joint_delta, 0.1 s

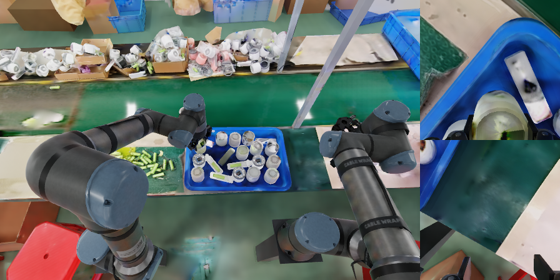R joints -100 -64 -133 -73 90 -41, 260 -532 173, 0 0 -100, 51 -86 0, 71. L joints -114 -106 -114 -50 90 -62, 421 21 65, 0 -1 -100, 61 -79 1, 56. Camera -98 -22 975, 51 -1 -86, -5 -100 -2

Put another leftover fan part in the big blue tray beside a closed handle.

R500500500500500500501 L501493496508500501483
